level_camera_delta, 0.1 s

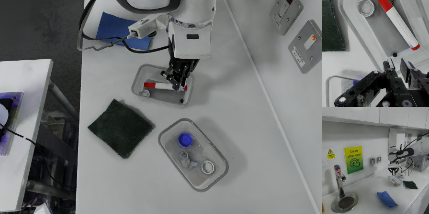R 50 467 307, -2 99 -12, 70 10 70, 18. Camera 555, 0 89 46, 100 0 0

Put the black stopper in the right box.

R495501506498489501501
